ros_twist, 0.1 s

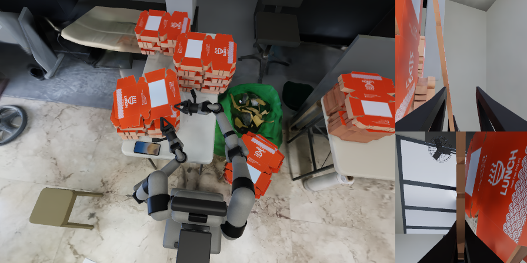R 546 181 274, 9 98 -16, 20 -18 -96, 5. L 460 247 260, 79 55 26, -34 4 94, 36. Camera -35 14 1244, 41 2 -91, 10 -99 2

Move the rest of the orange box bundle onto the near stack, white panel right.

right_twist: {linear: {x: 0.000, y: 0.000, z: 0.000}, angular: {x: 0.00, y: 0.00, z: 0.00}}
right_gripper: {position: 0.000}
left_twist: {linear: {x: -0.026, y: 0.025, z: -0.022}, angular: {x: 0.09, y: -0.03, z: 0.07}}
left_gripper: {position: 0.036}
